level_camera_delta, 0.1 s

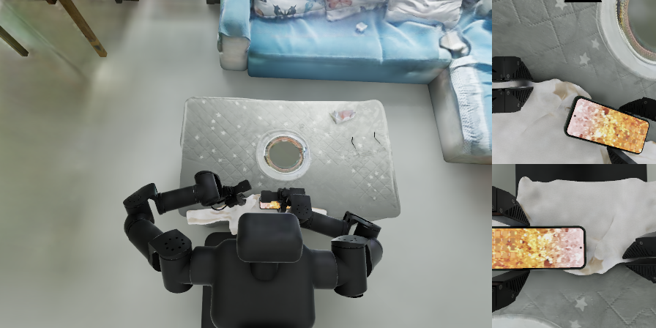R 175 1291 224, -7 100 0, 1 0 100, 67. L -10 1308 245, 32 94 12, 35 0 -94, 9. Camera 1335, 0 95 31, 100 -1 0

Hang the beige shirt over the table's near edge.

R499502489500500500459 L501498492500500500491
